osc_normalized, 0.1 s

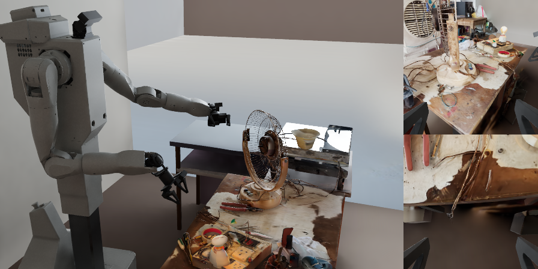R 568 -76 91, 63 1 -78, -19 -97 -16, 89. L 649 509 260, 46 -88 -11, -89 -46 1, 89. Base. Head 5 46. Camera 1039 -1705 1019, -21 92 -34, 97 22 0

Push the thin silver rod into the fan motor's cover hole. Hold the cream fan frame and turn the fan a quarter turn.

[0.000, 0.000, 0.000, 0.000, 0.000, 0.000, -0.98, 0.000, 0.000, 0.000, 0.000, 0.000, 0.000, -0.98, 0.021, -0.022, 0.004, 0.000, 0.000]
